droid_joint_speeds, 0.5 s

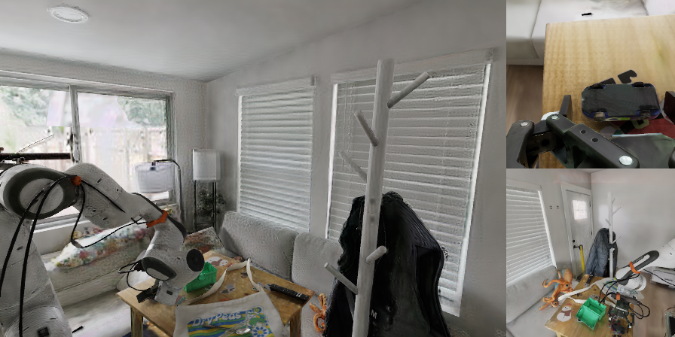R joints 1 -13 4 -155 64 120 45, 353 198 11, -6 76 -65, 100 8 0, 88. Camera -49 -738 623, 70 71 -13, 71 -70 2

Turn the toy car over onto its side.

[0.01, 0.01, 0.00, 0.00, 0.00, 0.01, -0.01, 0.46]
